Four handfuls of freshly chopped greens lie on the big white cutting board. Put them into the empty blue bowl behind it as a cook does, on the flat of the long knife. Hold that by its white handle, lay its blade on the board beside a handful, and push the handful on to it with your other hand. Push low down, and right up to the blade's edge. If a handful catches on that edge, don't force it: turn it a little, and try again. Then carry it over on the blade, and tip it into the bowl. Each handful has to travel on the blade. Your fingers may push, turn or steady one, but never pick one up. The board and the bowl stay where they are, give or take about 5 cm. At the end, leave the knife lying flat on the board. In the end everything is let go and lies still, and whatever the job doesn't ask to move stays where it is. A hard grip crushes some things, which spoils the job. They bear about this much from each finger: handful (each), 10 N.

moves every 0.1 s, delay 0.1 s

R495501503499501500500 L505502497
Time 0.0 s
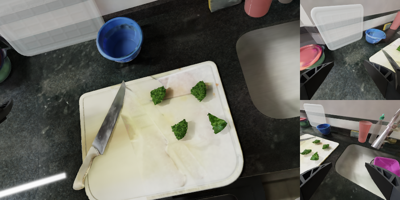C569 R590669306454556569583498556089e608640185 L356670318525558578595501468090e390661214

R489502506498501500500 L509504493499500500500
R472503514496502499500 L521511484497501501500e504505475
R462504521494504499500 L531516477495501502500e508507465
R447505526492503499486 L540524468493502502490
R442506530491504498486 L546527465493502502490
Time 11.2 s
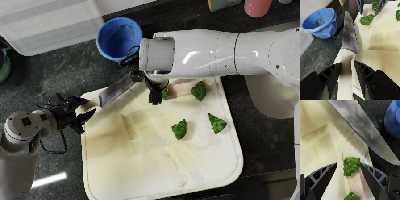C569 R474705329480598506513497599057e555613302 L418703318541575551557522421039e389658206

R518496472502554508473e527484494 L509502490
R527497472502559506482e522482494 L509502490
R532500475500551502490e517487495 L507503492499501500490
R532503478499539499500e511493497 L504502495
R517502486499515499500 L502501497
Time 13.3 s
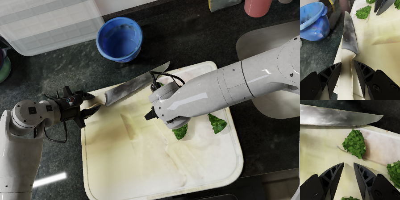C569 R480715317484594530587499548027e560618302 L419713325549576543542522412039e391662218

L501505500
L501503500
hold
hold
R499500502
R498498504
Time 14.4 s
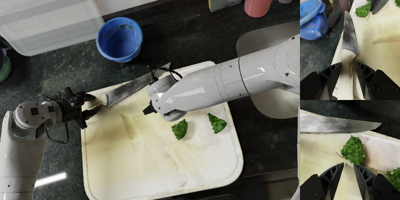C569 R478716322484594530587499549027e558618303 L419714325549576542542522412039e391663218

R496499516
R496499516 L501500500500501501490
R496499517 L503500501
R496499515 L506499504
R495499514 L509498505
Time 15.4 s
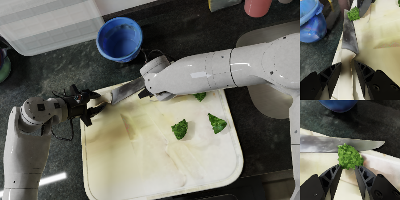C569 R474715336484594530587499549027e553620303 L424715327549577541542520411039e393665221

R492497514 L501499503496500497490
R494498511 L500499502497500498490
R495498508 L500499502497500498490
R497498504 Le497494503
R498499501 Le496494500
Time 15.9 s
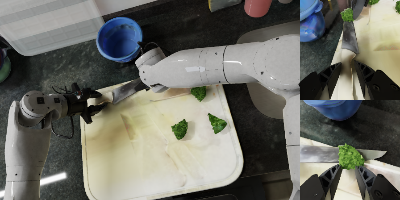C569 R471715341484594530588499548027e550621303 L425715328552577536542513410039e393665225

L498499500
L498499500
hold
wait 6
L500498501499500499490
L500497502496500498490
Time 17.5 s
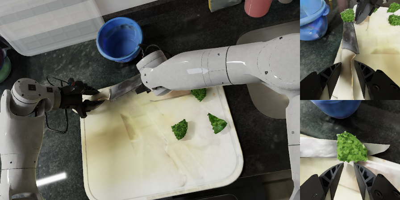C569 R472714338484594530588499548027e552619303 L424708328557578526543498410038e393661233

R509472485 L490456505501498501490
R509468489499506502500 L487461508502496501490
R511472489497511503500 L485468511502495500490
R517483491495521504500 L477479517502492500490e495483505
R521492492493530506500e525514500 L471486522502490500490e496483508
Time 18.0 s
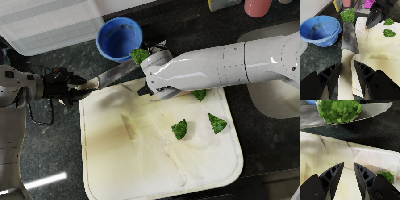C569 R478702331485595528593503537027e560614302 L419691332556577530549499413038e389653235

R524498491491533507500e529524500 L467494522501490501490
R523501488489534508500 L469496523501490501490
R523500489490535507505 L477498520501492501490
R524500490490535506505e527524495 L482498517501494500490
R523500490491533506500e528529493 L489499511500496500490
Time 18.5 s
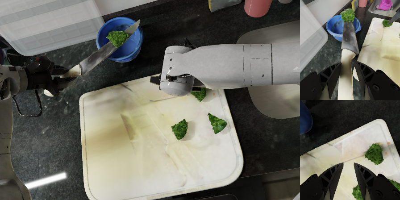C569 R489701326490597521595516475030e572621300 L404689342549577540562501422038e389648240

R521501490491532507500 L493500507e499491504
R517500491492525506500 L498499504e497491501
R515500493494520504500 L497499501
R509500495496514503500 L499498501
R505499496497509502500e508518495
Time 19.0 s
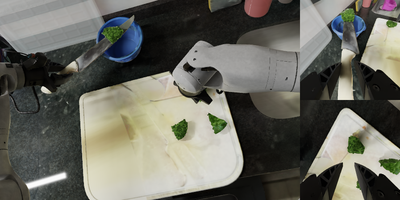C569 R498701323489598514571518432031e583631297 L401689345548577542564501423038e389646242

R503500497498504501500e504514497
R501500498 Le498497497
Le498497497
hold
hold
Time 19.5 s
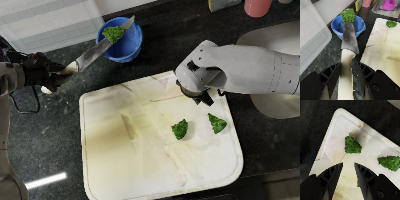C569 R499701323488599512567517428031e585635296 L401689345548577541564501423038e389645242

hold
hold
hold
hold
hold
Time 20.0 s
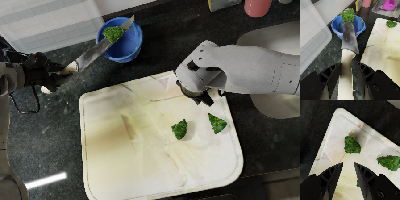C569 R499701322488599512567517428031e585635296 L401689345548577541564501423038e389645242

R502508500 L498500502502499501490
R503517501 L496499503504499503490
R504527499 L493499506507500506490
R502530500e500525496 L490498510510500509490
R506523503e501524494 L489498510513500511490
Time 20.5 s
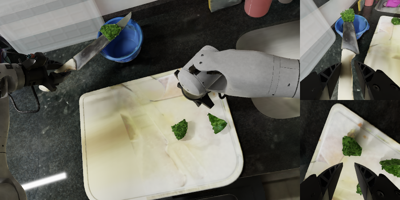C569 R500708323488598513568518428031e586638295 L399688348543576548565512425038e388645239

R507513505 L489498509514500512490
R511505508502491498500 L493499503513500513490
R514503508505482495500 L498500500513500513490
R516502506506472492500 L500501497513500512490
R516502504507465491500 L500502496512500511490
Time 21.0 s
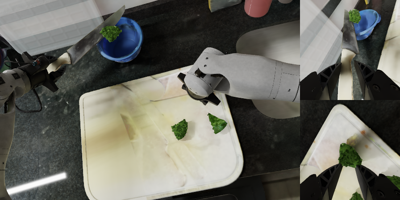C569 R505713325490598514581517444031e587642294 L395685352526569568559545433038e385645229

R515502506505462491500 L500503496507500508490
R515502507503462491500 L501504497504501505490
R514501512502462492500 L506501497501501502490
R513501513501462493500 L510501495499500500490
R510501515502463495500 L523500491497501498490
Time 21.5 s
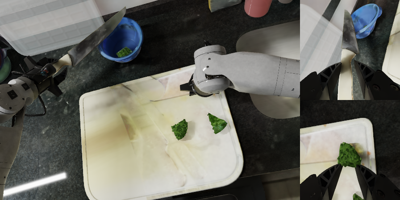C569 R511714328493599515599505513031e589637294 L396686351520564574554556437038e383644222

R508501516502464496500e500487502 L532500487496502497490
R506501514501471498500e499488502 L544499483494503495490
R505500513500477499500 L550500480493502495490
R505502505505489503500 L555499479493503495490
R506503499511499508500 L555499479493503495490
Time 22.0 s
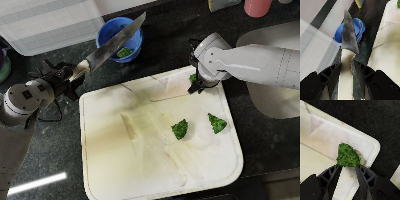C569 R514714335489598514578500562031e590633293 L415686343526569567557545431038e383643221

R505504491510500509500e527499481 L554500479493503495490
R504503492507499507500e520494485 L555500480494504495490
R504502497504499503500 L552508482494503495490
R503502498 L549516483494503496490
L546528482494503496490
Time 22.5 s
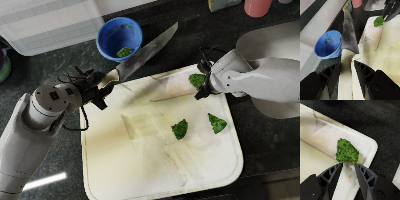C569 R516714333478594526578500563031e599633287 L440688333534575557557532425038e385647224

L543533483495503496490
Re498492503 L536532484495502497490
Re497491503 L531526487496502498490
L521517492498501499490
L514511494498501499490
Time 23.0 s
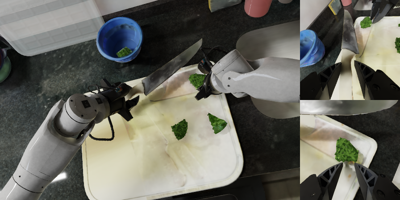C569 R516715333478594527578500563031e599632287 L457701327539577551556524421038e388655227

L507505497
L504502498
hold
hold
hold
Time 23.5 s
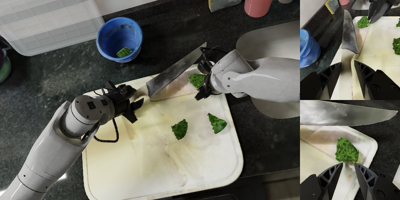C569 R516715333478594526578500563031e599631287 L459703326540577549556522420038e389656227

hold
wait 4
L497502498
L493504495
L487508492
L484511489
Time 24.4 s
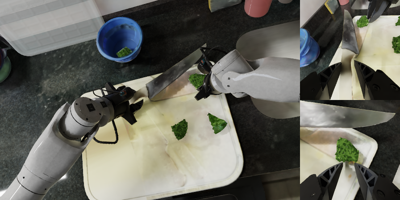C569 R516715333478594526578500563031e599631287 L458704325540577550556522420038e388656226

L489517492
Re497492503 L494521496
R497501500e495492504 L498520498
R496502500 L499517498
R493502504 L500512499
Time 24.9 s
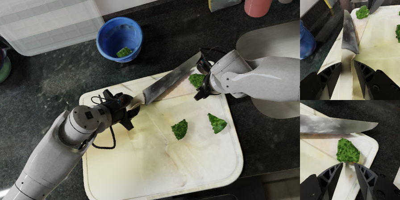C569 R515715333478594526578500563031e598629288 L454712322540577550556522420038e387655222

R492501509 L500508500
R490501512 L501504501
R490501513 L501502501e499497504
R491501512 L504501503e500498508
R491501512e486492509 L505500506499500501490
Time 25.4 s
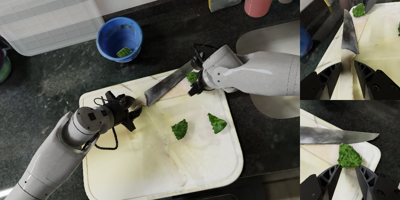C569 R510715337478594527578500563031e593629292 L455714322540577549556522420038e388656223

R492501511e486491508 L506499507
R494500512 L507499507
R493499512 L507500506
R491498513 L509500505498500498490
R491498514 L504500504496500497490
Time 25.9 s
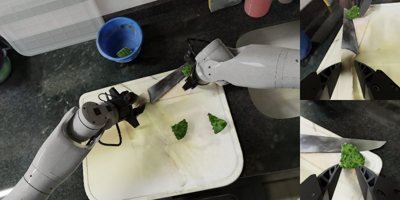C569 R506715342478594526578500563031e587627295 L458715325539578548556521420038e389658226

R491498513 L501501503495500496490
R493499510e487492506 L499501502497500497490
R495499507e489491504 L499500501498500498490
R500499506
R501500503
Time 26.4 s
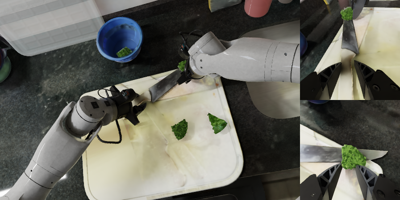C569 R502714346478594526577501563031e582625298 L459715326543579544557514419038e390659229

R501500502
R501500502
R501500502
R501500502
hold
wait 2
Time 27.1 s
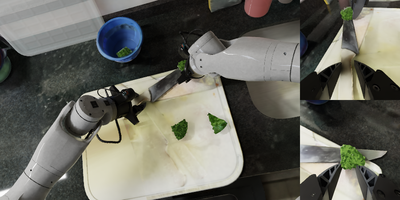C569 R502714347478594526578500563031e582625298 L459715326543579544557514419038e390658229

hold
L500499501498500499490
L499498502497500497490
R503499497 L496493504494500495490
R505498494 L494489505492499494490
R511496487 L487480510494499495490
R514493482e516489492 L483475511496499496490
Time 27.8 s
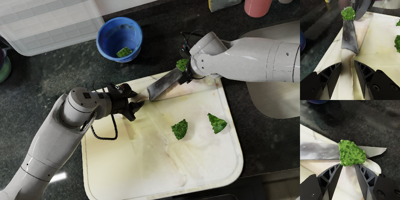C569 R504714345478594527578500563031e584624297 L458712326549580536557501418038e390657232

R514480483e517482490 L475468513
R512467486 L471463513501498500490
R504470481499504499500 L468464515502497500490
R497478472498508500500 L467467514502498500490
R489490461497510500500 L465473515501498500490
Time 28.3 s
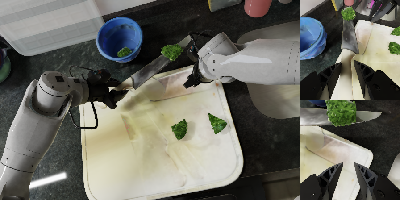C569 R509703336480594526581501559031e590617293 L446697332551579535559498419038e388650234

R485497456496513499500 L462477517501497500490
R482501452494513499512 L460485518501497501490
R482500452495513499512 L458490518501497501490
R483500453495513499513 L457495518
R482501451495512499507 L457497519501498500490
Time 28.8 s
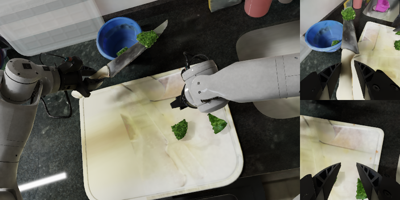C569 R502702315488597523594504535044e584614295 L427690340549578538561500421038e387645237

R483501452495513500514 L460498519501497500490
R483501453495512500511e478514510 L464498517
R486501461495510499506e481518509 L471498514500498500490
R487501466495508500500 L476498512
R492500477497505500500 L485498507
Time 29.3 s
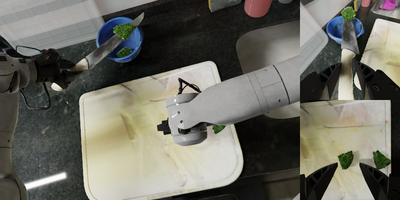C569 R494702294493598517599505511059e574618300 L409689348548578540564501423038e389643243

R495501485498502500500 L490498504500499500490
R498501493e498510502 L496498502
R499500496e500510501
R500500497
hold
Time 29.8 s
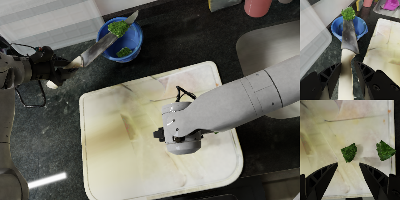C569 R492702289494599515600505507059e571621301 L405689349547578541564502423038e390643245

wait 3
R501508503500497499500 L498500502502500502490
R501516506501494499500 L497500503504500503490
R501524506500496499500 L492498506507500506490
R501528503 L488497510510499509490
R501520511500493498500 L487497511513499512490
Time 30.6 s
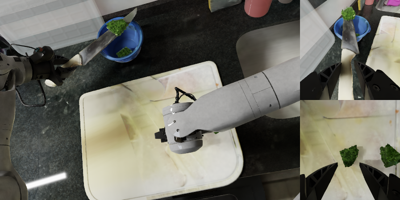C569 R492709291493599515599505513059e571623301 L403688352542578547564512424038e389643243

R500511520500486497500 L489498509514500512490
R500504520501474497500e504499499 L493499503514500512490
R501501514502464498500e506496498 L496499499514500513490
R502501508501458499500 L498500497513500512490
R503500506501455499500 L498500497512500511490
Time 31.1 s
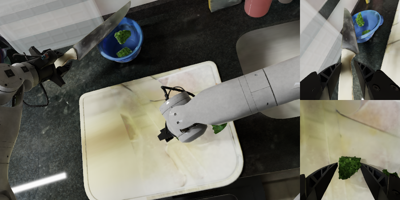C569 R492713297490599512582501557059e572624301 L399686356525570567558545432038e386644233

R503500506500454499500 L499501496508500508490
R501500506500453500500 L499502496504500505490
R500500506500454500500 L502501493501500501490
R500500505499454500500e490469500 L505500489499501499490
R502499507501447498500e475447500 L512499476496502497490
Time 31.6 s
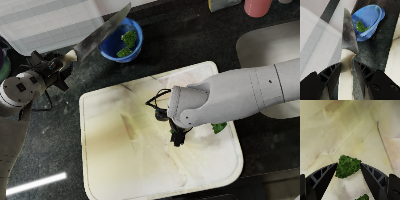C569 R491713298482598502517501598059e575623300 L400686354519565574554556437038e384642226

R504501506502438497500e466442498 L518499466493502496490
R509501505502437495500e463446497 L523500455491503495490
R516502505503440492500e465456496 L527500449491504494490
R519496506502473491500e484475496 L527501446490504495490
R513489506501512494500 L526503446490504495490
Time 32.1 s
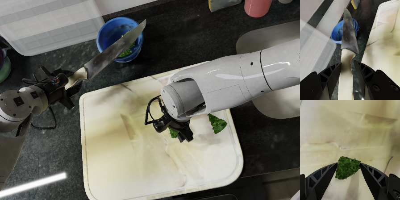C569 R489712299484598491449499586059e567608299 L412685335530572563555541427038e382634215

R503483500501535500513 L526509449492503496490
R501481495500543501513 L525516450493503498490
R503485487500544504495e525513496 L526523450494504498490
R505489484502546506489e515489492 L525525452495503499490
R512493479503552507477e511479491 L525527451495503499490
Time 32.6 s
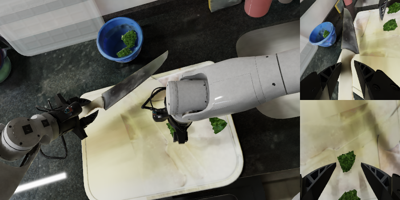C569 R490706298481598501502499600064e574612299 L427691311538576553552530420038e382620202

R520495477504559506483e508482492 L526526451495503499490
R526497475504560505473e504490496 L521523457495502499490
R528499474503555503481 L519519463496502499490e506480496
R520500479501536502490 L512513475497502499490e504485499
R509500484500519502500 L508510482497501500490
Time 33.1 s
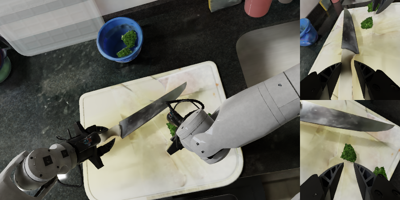C569 R495703290479594526576499565027e576608297 L438701291542578547549524416038e385610196

R502500493500508501500 L503504492
R500501496 L502502496
hold
hold
hold
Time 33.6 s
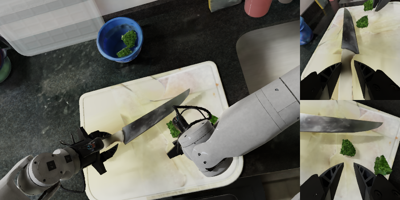C569 R497703287481594528583500555027e574609298 L439703288542579545549522416038e386608196

R498506500 L496502497
R495512500 L492504496
R496520500 L484508494500501500490
R498525500 L480511493
R500525501 L484517494
R499521502 L492520497
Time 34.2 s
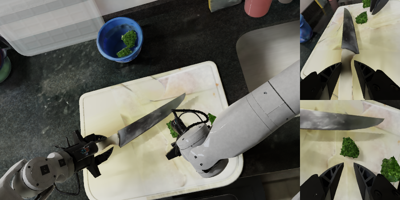C569 R495711287481594528583500556027e570613300 L434706286543578545548523415038e386607196

R496512507 L499519498
R493504511 L501517499
R491500515 L501512499
R491500514 L501508499
R491500514 L501504501499500501490
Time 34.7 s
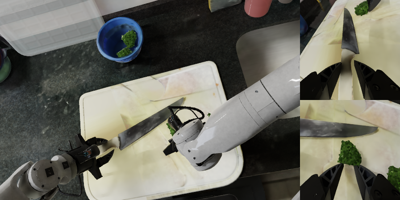C569 R492715292481594528583500556027e568615301 L433714286543579545548523415038e385610198

R491500514 L503501502
R491500514 L506499504
R492500512 L509499505
R493500511 L509499506
R493500510 L509499506
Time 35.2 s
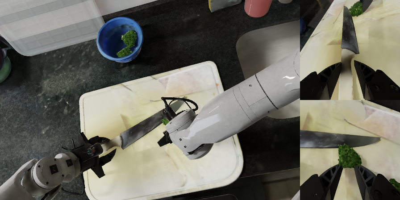C569 R488715298481594528583500555027e566615301 L435715287542580544548522415038e384613199

R492499511 L508499506499501499490
R491499512 L508499506498501498490
R491498514 L504500505497500497490
R491498514 L502500503496499497490
R493498511 L500500502497499498490
